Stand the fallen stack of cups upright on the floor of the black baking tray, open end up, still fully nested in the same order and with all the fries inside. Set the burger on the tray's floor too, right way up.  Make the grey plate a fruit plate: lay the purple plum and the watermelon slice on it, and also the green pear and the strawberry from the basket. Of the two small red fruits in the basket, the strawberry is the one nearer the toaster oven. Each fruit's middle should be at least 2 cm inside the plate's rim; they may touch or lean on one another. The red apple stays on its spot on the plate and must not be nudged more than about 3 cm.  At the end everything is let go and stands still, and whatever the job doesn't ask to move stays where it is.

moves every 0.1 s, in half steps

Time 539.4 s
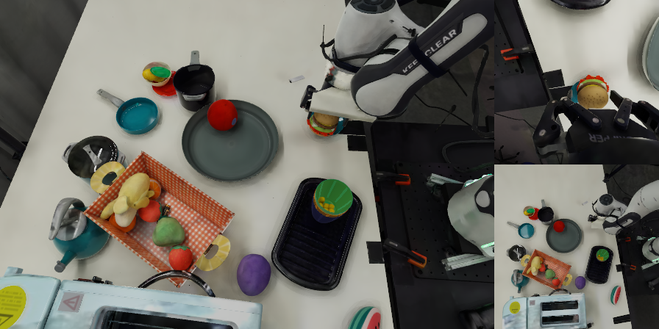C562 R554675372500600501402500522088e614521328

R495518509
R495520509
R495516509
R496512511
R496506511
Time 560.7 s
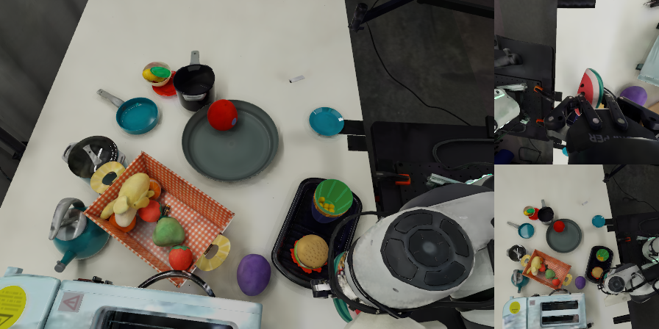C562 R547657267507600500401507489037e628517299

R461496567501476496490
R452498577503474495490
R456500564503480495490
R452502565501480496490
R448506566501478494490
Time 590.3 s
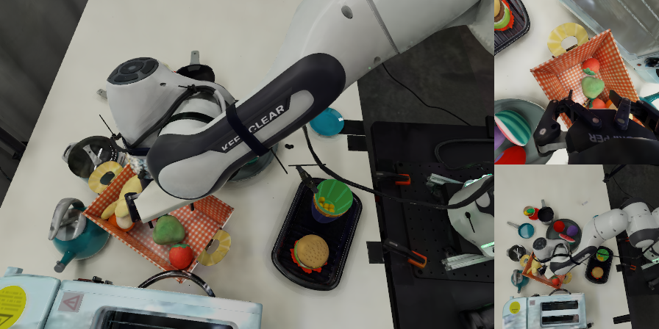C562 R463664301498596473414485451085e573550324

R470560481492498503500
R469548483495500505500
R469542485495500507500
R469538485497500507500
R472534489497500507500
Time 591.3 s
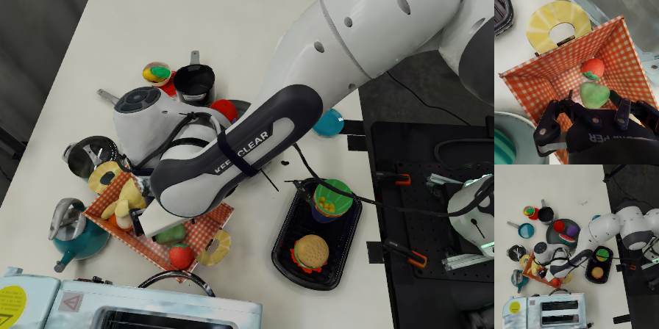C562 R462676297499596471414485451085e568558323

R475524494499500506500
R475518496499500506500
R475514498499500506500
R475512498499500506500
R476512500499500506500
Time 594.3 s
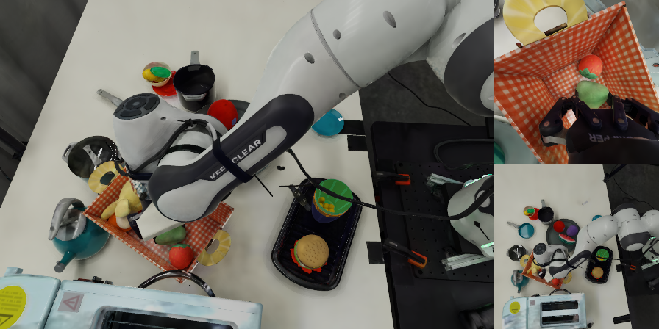C562 R459679296497596471415482451061e566561323

hold
R501482504500502500490
R500464510500504500490
R501434518500518500490
R504410524498534500490
R511400531498546500490
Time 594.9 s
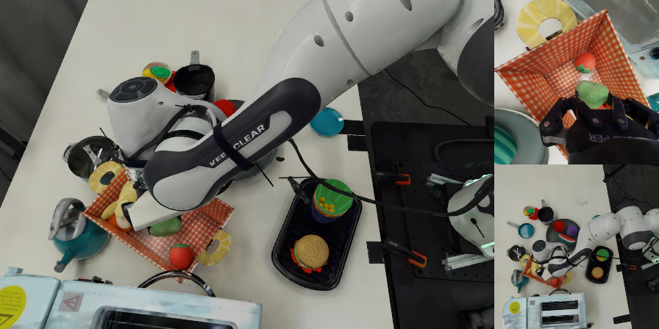C562 R457671300494596471411482459061e569556324

R520398535498552500490
R526408544498554500490
R527418550500556500490
R526436560498556502490
R525446565499558504490
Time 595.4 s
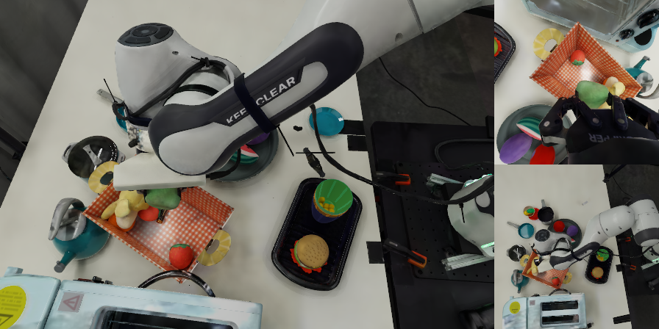C562 R460654310487596475402484489061e577544323

R524462573499558504490
R525470579499558504490
R519482554499542504490
R520490556499540504490
R518496560499542504490
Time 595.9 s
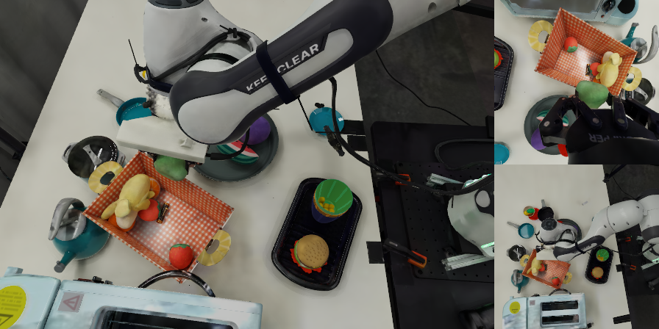C562 R464649325481596480403484517061e584538324

R513500553499536506490
R515506562499538506490
R516510568497540507490
R512510561497536507490
R513516565499540506490
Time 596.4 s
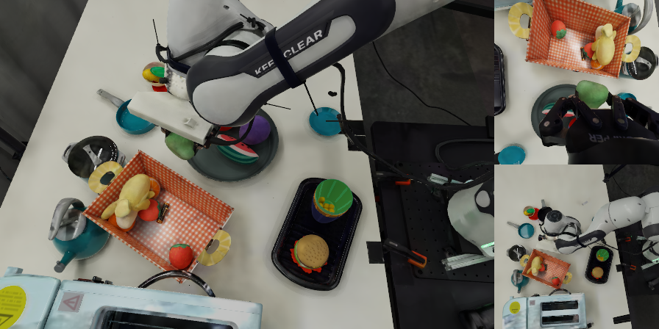C562 R467651339477596486409484538061e586536325

R513522567499546506490
R508518547499538506490
R508528547499540506490
R506538548499544506490
R504556550499550506490
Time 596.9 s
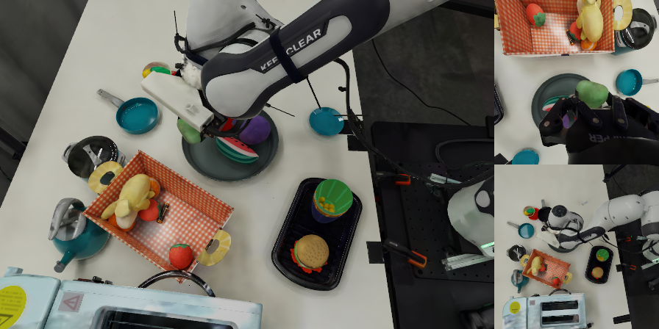C562 R470655350474596491420483558061e586536326

R502572548499554506490
R495582533499550506490
R489582520501544506490
R485572509501538506490
R482550501501526506490
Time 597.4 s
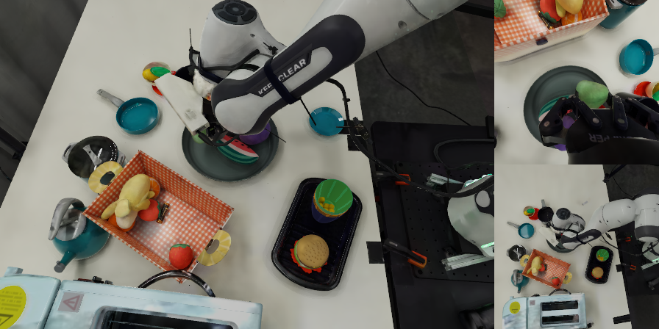C562 R473668358473596500441484579061e581541326

R482542499501522506490
R482534499501518506490
R482532499501516506490
R481532497501514506490
R479526495501510506490
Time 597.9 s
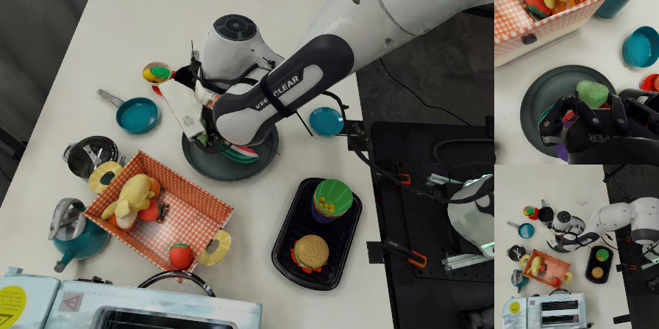C562 R474673359473596502448484584061e578543325

R479526495501508508490
R477524496501506508490
R477526496501504506490
R479526493501504506490
R477520494501504506490
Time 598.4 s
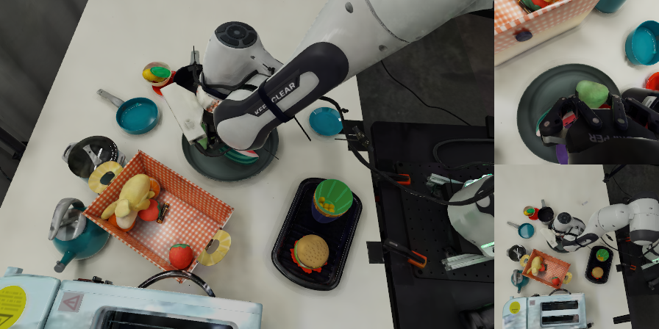C562 R474676359473596503450484585061e577545325

R475516494501502508490
R475512494501502508490
R477510494501502506490
R476510492501502506490
R476510492501502506490
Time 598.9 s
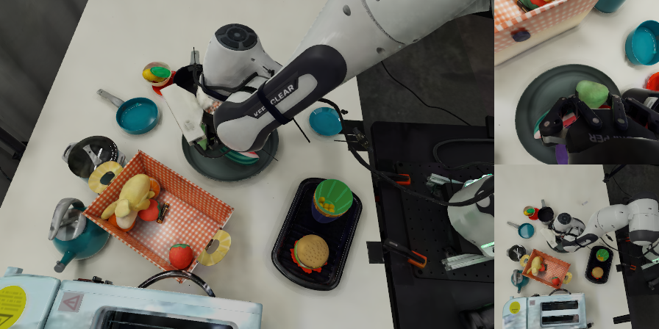C562 R473677359472596503451483585061e576546325

R479510493
R485508496
R492504499
R496500503
R501498504
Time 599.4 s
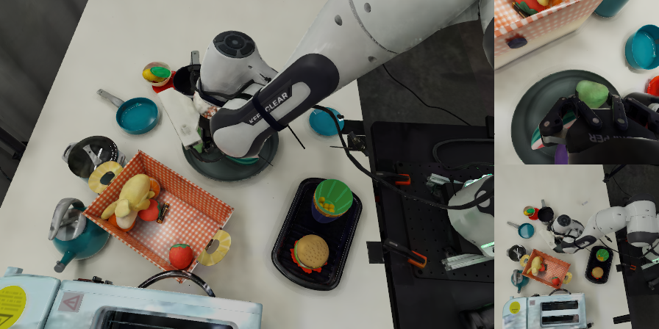C562 R471679358471595504451482585061e575547324

R502496502
R504498501
R504498499
R504498499
R504498499
R504498499
R504498499
R504498499
R504496497500500500520
R504496497500500500520
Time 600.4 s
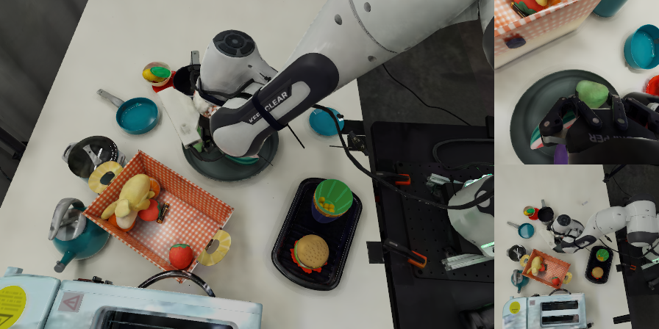C562 R470678358470595504452482585064e575547324

R506494499500500500520
R506492499500500500513
R512476498
R516460497
R521444492500486502500
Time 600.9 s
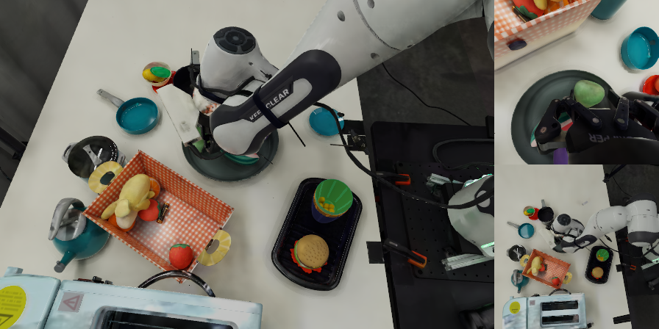C562 R470676359469595504452481585080e576546324

R526434487500472502500
R527436481503458504500
R529440477501450504500
R528448471501444504500
R525454465501442506500
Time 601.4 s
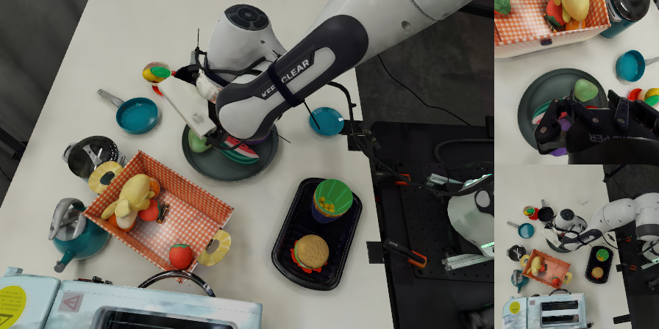C562 R471665356465594499433476570080e583540327

R520458460503442506500
R517460457503442506500
R514462453503442506495
R514464453503442506495
R512466453503442506495
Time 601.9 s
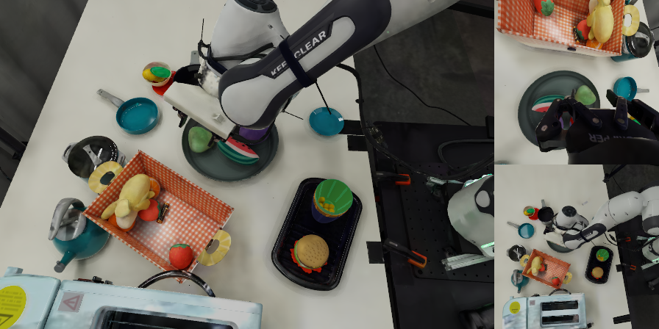C562 R472659349463592489414470542075e588536331

R512468451503442506500
R510470450503442508500
R507470448503442508500
R507472448503442508500
R505472446503442508500
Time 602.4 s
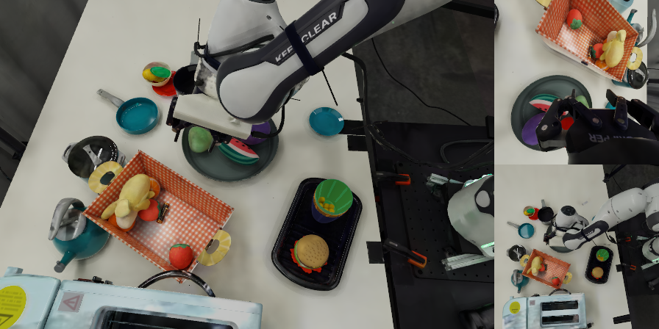C562 R472655341464591480407465512074e591535333

R501472447501444508500
R497472446501444508500
R493472446501444508500
R491474447502442510500
R489476449502442510495
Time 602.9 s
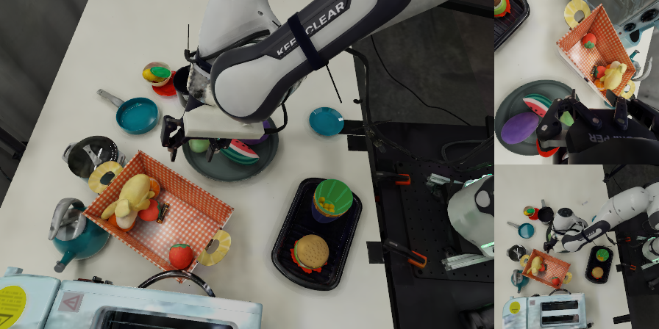C562 R472651328469590469411461476073e592534333

R487480449504442510495
R486484452504442510495
R482490454504442510500
R482494456504442510500
R481496459504442510500
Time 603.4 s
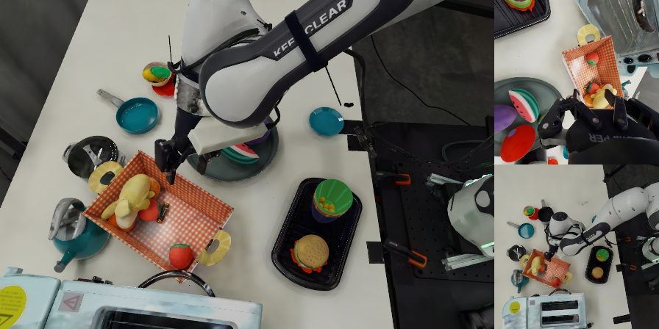C562 R471648316476589462428457446068e591535334

R481498461504442510500
R479500461502442510500
R480502463502444510500
R478504463502444510500e464536512
R478508465504444510500e463538508
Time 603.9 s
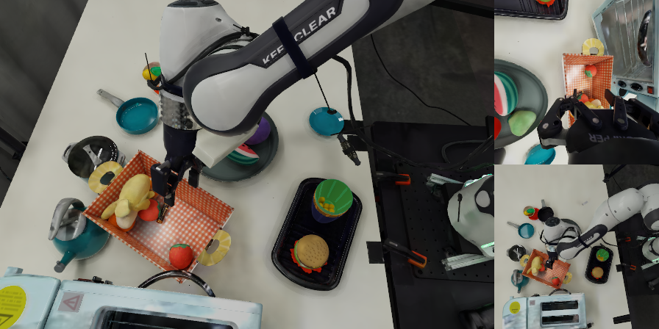C562 R470648307485589457453455424068e587539335

R478510463504442510500
R478516467506442509494
R479520469506442509494
R479526471504442510495
R480528475504446510500
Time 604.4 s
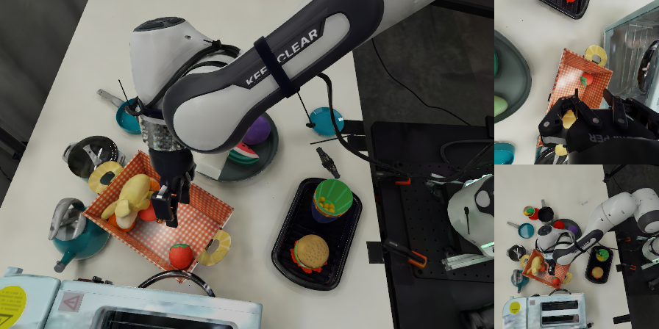C562 R469651298496590456485456411062e581544335

R479522485503460508500
R480522491503466506500
R483520497503468506500
R484518499503470506500
R484518501501474506500
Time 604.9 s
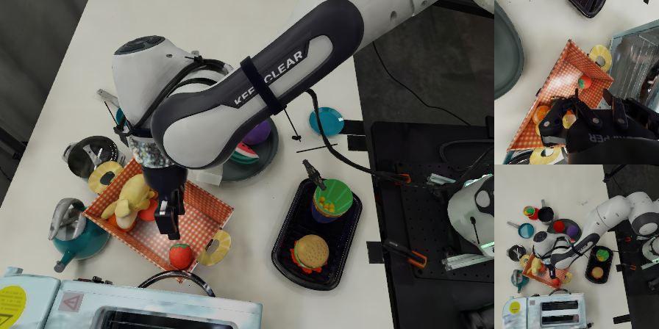C562 R468655294502590457505457410061e577549334

R485514505501480504500
R485514507501482504500
R487516506503482504500
R487518504503480504500
R487514506502484502500
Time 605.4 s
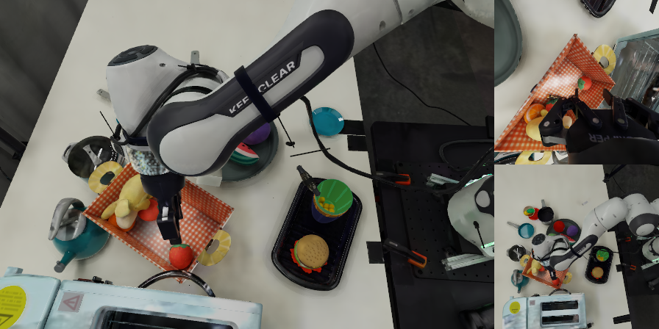C562 R468657292504591458515458411061e575552334

R487510508502490502500
R486506513502494502500
R488504514
R488502514
R488502514
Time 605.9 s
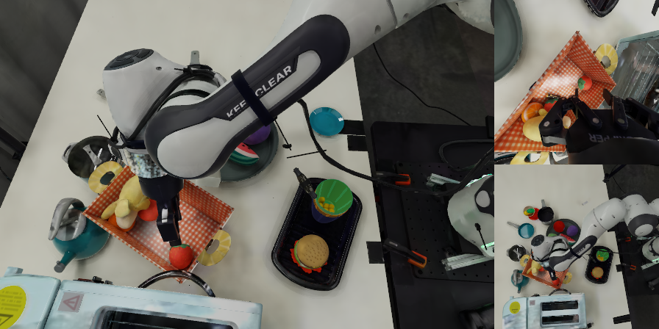C562 R467658292505591458517458411061e574553334

R490502512
R493502507
R496502503
hold
hold
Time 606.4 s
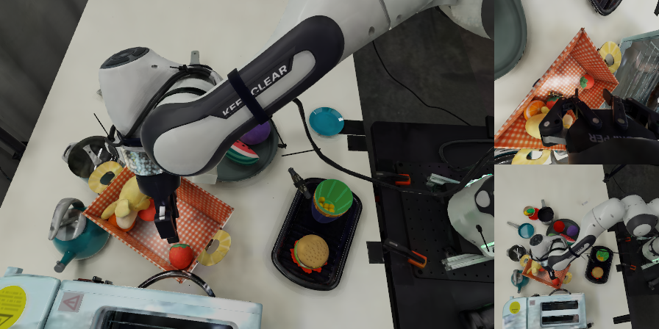C562 R466659293505591459519459411061e573555335

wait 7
R503514495
R504528489500498500500
R507554479500496498500
R505572469498494498500
R501566471
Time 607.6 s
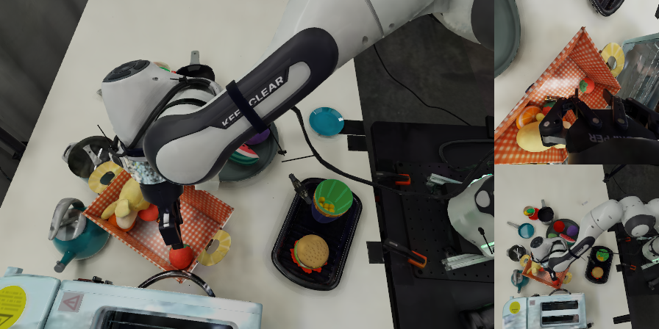C562 R468664291508590458520457412061e572557335

R496562474
R488554480
R486540486
R486538488503500506500
R486536490503500506500
